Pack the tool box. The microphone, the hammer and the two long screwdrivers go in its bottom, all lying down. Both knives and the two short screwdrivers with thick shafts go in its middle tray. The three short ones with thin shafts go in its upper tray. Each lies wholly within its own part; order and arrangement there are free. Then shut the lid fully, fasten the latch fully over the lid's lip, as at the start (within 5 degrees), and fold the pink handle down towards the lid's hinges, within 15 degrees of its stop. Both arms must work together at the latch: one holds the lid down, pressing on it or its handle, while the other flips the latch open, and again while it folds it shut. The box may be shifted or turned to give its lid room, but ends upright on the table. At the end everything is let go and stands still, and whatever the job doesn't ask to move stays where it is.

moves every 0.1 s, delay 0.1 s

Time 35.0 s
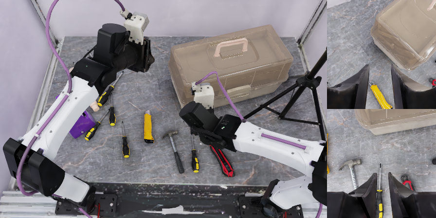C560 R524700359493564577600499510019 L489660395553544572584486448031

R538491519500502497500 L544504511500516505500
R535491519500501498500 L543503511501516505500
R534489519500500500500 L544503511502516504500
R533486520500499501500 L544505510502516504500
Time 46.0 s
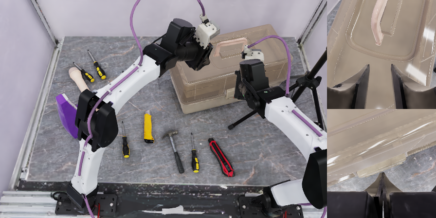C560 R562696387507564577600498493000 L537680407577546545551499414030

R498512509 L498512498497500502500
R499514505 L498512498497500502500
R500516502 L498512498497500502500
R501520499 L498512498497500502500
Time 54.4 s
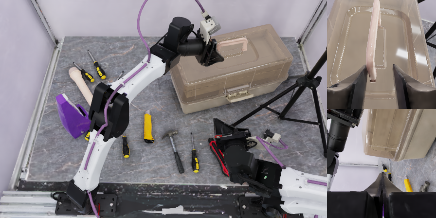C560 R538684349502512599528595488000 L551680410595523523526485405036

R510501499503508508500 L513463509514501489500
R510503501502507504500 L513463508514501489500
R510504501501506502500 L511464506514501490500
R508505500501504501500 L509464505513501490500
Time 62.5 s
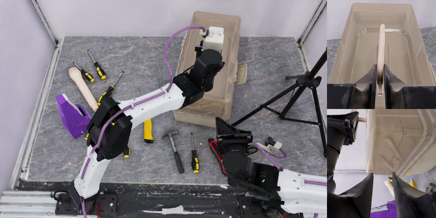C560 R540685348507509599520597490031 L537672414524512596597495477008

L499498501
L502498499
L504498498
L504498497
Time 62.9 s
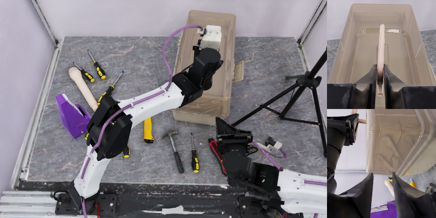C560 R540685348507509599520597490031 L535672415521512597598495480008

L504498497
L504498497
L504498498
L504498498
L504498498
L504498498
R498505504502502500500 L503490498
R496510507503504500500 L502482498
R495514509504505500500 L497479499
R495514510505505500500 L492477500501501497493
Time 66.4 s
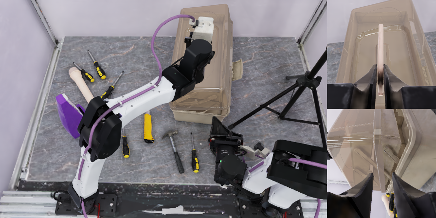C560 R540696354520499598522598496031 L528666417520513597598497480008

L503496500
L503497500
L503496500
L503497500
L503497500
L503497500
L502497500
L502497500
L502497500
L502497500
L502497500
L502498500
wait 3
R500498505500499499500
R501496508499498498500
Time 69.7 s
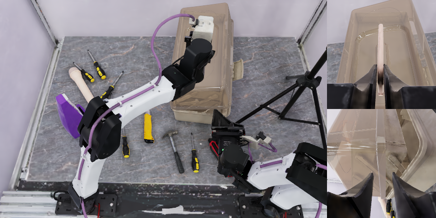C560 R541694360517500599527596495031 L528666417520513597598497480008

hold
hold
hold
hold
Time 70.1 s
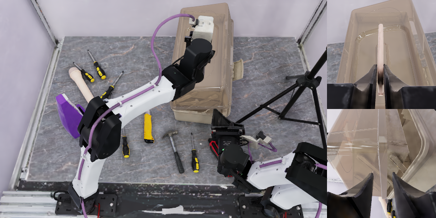C560 R541693360517500599527596496031 L528666417520513597598497480008

R501500503
R501500507
R501500507
R501501508
R501502507
R501502508
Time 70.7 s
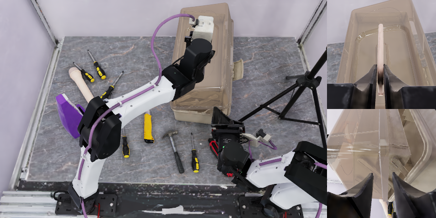C560 R541693362517500599526596496031 L528666417520513597598497480008

R501502508
R501502508
R501502508
R501501506
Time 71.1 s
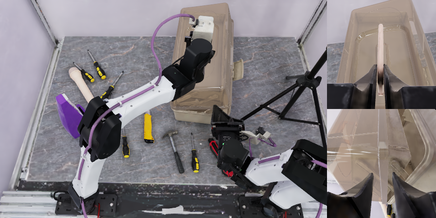C560 R541693364517500599527596495031 L528666417520513597598497480008

R500500504
hold
hold
R501501501
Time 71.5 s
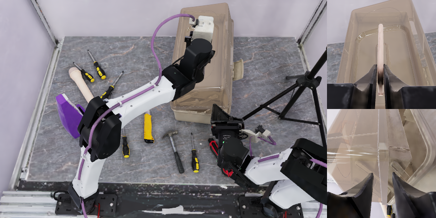C560 R541693365516500599527596496031 L528666417520513597598497480008

R502501501
R502501501
R502501501
R502501501
R502501501
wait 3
R502501501499500500469
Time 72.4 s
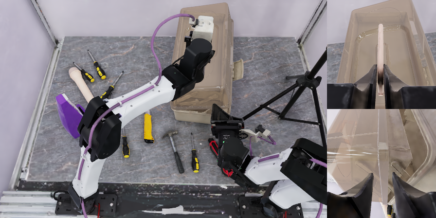C560 R541693365515500599527596496031 L528666417520513597598497480008

R502501500499500499469
R502502500499500499479
R501499499500500500491 L502500499
R501499499500500500491 L502500499
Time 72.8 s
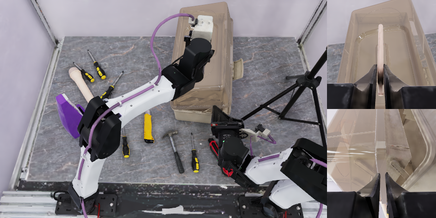C560 R541694365514500599527596496010 L527665417520512597598497480008

R501499499500500500491 L502500499
L502500499
L502500499
hold
hold
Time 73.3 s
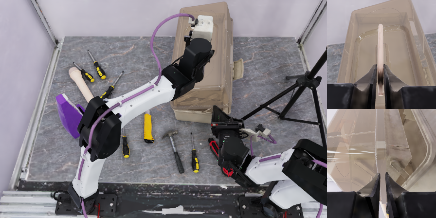C560 R541694365514501599527596495010 L527665417520512597598497480008

hold
L499500500497499491531
L497501500493498484531
L483509502491497482528
L460546508484495491500
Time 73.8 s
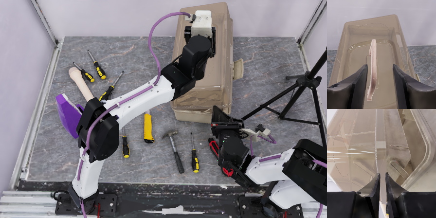C560 R541694365514501599528596495010 L531652415525501597595479476037

L462582513479495505500
L469609520475494516500
L482617520474495522500
L489617516474496525500
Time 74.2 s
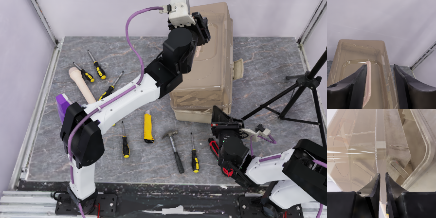C560 R541694365514501599528596495010 L524637414524490596587458473038

L489617516474496526500
L488617516474496526500
L489613515475496526500
L491604512477496524500
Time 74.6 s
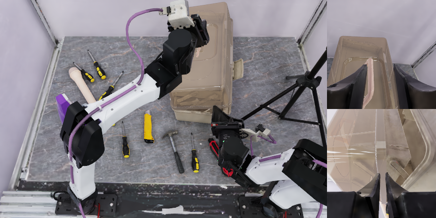C560 R541694365514501599528596495010 L523643415524494597588459476038

L495584505480498521500
L492558498484499515500
L477537497489499510500
L462539498490499510500
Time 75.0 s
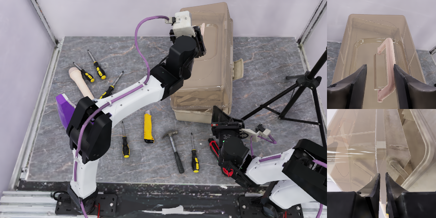C560 R541694365514501599528596495010 L523660419523506597592466481038

L460540498490499511500
L465527498493500508500
L475503495498502503500
L480496492500503502500
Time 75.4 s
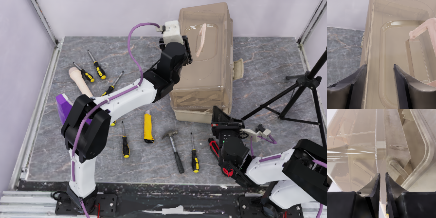C560 R541694365514501599527596495010 L512676421519516597595471486038

L480498493500502503500
L466483490500502503500
L453467484499502503500
L445464478496500505500
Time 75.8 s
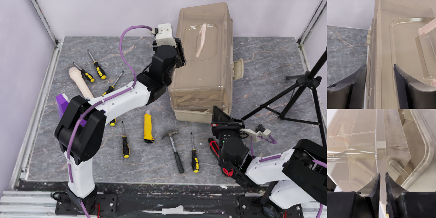C560 R541694365514501599528596495010 L507677421521516596594471484038

L442469476493498506500
L455485476490499508500
L465508467485500510500
L468523461483500511500
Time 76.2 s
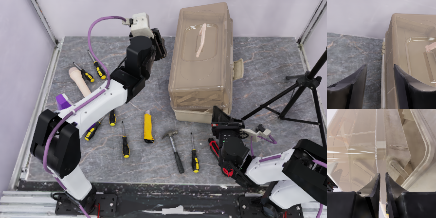C560 R541694365514501599528596495010 L490663418517514598594469488038

L470524458483500511500
L471519454486500509500
L473515453488499508500
L476518454488498507500
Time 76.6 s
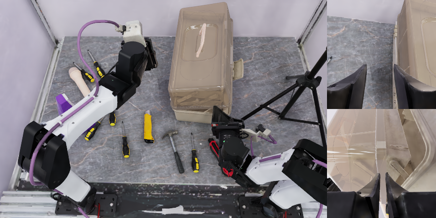C560 R541694365514501599528596495010 L483669409516526595596475491038

L480524453488498507500
L482528453489497507500
L484530454489497507500
L488532456490496508500
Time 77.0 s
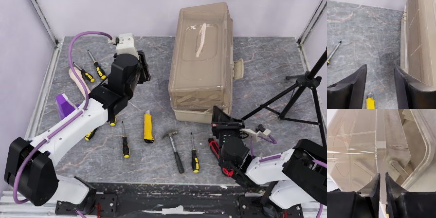C560 R541694365514501599528596495010 L477675398514533594597477493038

L490532458491495507500
L490534462491495507500
L492538464490494507500
L493539468491493507500
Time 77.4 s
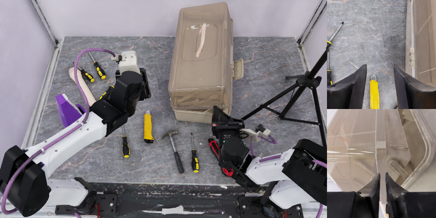C560 R541694365514501599528596495010 L477684388512539591598481496038

L495537470492493507500
L496540471491493508500
L496541473491493508500
L496541476490493509500
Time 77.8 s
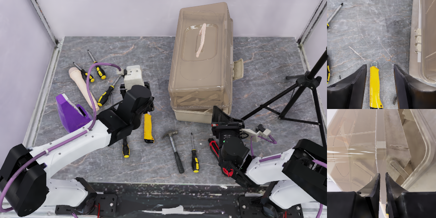C560 R541694365514501599528596495010 L479694380508544590598482499038

L494547473488494510500
L493545473487495511500
L491542472488496511500
L489532477490497510500
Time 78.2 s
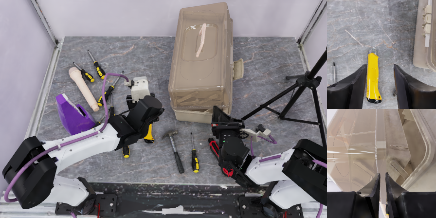C560 R541694365514501599528596495010 L481706375505551586599486503038

L488527478491497510500
L488523479492497509500
L489522479492498510500
L488522479491499510500
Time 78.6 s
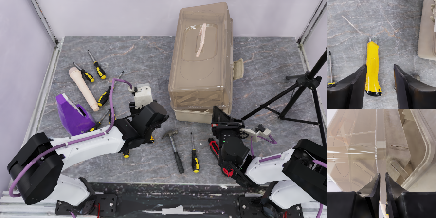C560 R541694365514501599528596495010 L482712371504556583599487504038

L486520481492499511500
L486518482493499510500
L487518482493499510500
L487517482493499510500
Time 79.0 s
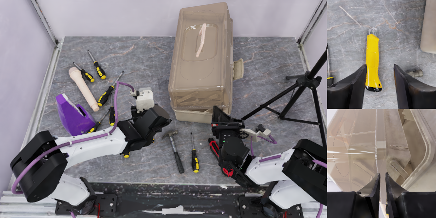C560 R541694365514501599528596495010 L482716368503559581599489505038

L487516483493499510500
L486514484493500510500
L486512486494500510500
L486510487495500510500
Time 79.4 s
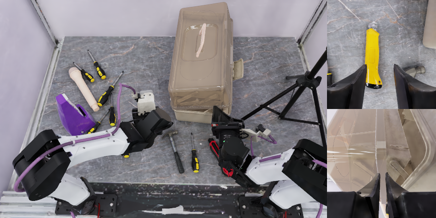C560 R541694365514501599528596495010 L483718367502561579599490505038

L486509487495500509500
L486509487495500509500
L486509487495500509500
L486508489496500509500
L487506491497499508500
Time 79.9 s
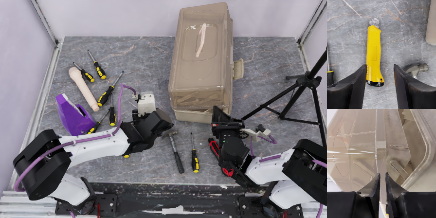C560 R541694365514501599528596495010 L482719365501562578600492505038

L489504494498499506500
L492502497499499504500
L495500499
L498499500
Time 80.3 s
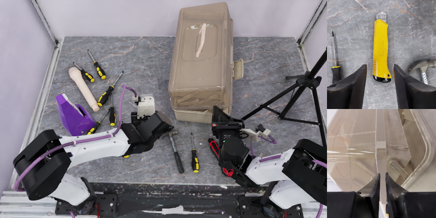C560 R541694365514501599528596495010 L479721363497564577600498505038

hold
L501498501
L501498501
L501498501
L501498501
L501498501
L501498501
L501498501
L501498501
L507478506501502498513
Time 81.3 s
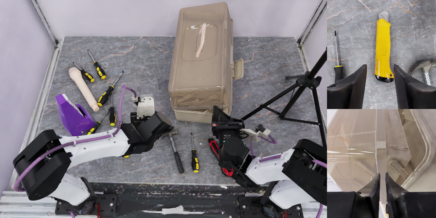C560 R541694365514501599528596495010 L478721363496564577600499505038

L513457511501504497513
L514437514502507496510
L515423515504510493500
L506423508506512493500
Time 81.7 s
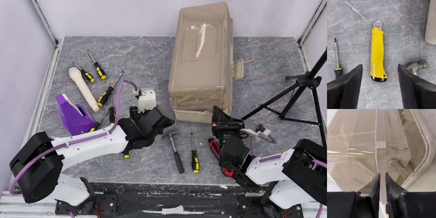C560 R541694365514501599528596495010 L482710366501562579600495503051

L499428501507513494500
L502429498508514494500
L507428498509513493500
L516428504509510494500
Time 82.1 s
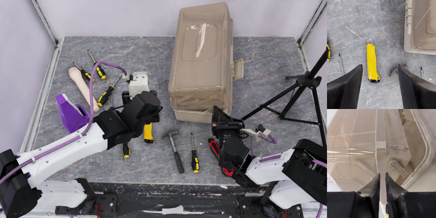C560 R541694365514501599528596495010 L482687367514553584599485493051

L523430508509507495500
L536439518508504497500
L544451526507501500500
L546471530505499502500
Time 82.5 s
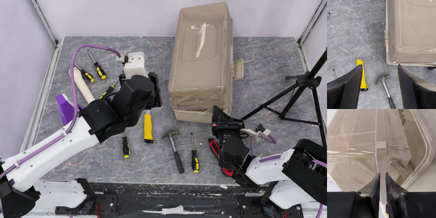C560 R541694365514501599528596495010 L489664371521542588596476488051

L543484531504498503500
L537488530504498502500
L536487532505499500500
L538486535506500498500
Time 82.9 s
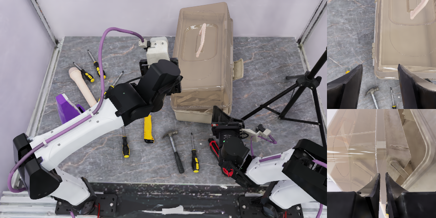C560 R541694365514501599528596495010 L501661379518540590597480490051

L539488536506501497500
L539490539506503497500
L538490540506504496500
L534490541506505496500
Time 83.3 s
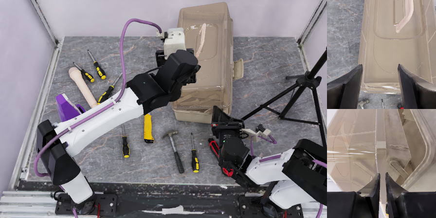C560 R541694365514501599528596495010 L512661388518537591597480489051

L527489533505505496500
L524489529505506495500
L522489525505507495500
L521488525505507495500
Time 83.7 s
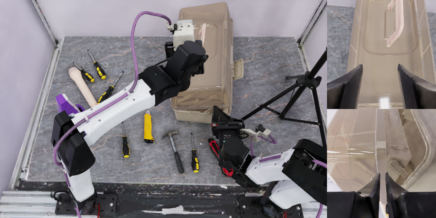C560 R541694365514501599528596495010 L518661396520535592597479487051

L520489524505507496500
L519490521505506497500
L518491518504506497500
L516490517504506497500
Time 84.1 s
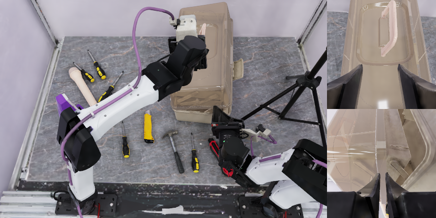C560 R541694365514501599528596495010 L521661401523532592596477484051

L515490517504505497500
L514491517504505497500
L514491516504505497500
L513492514503505497500
